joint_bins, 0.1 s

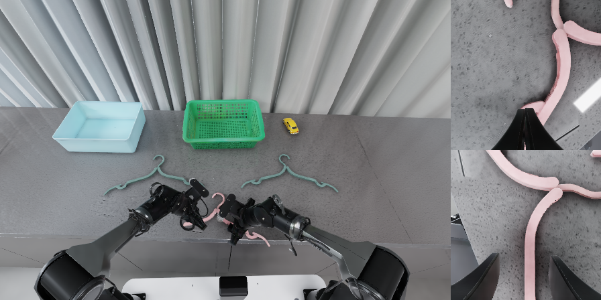R joints 44 90 -55 15 39 -28, 231 -30 31, 19 37 -91, 89 -46 0, 43. L joints -35 89 -58 -6 49 15, 264 107 42, 19 -21 -96, -70 -71 1, 0. Camera -47 16 788, 63 -3 -78, -2 -100 2

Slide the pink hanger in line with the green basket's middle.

128 130 130 129 124 127 114 128 128 128 128 128 128 0
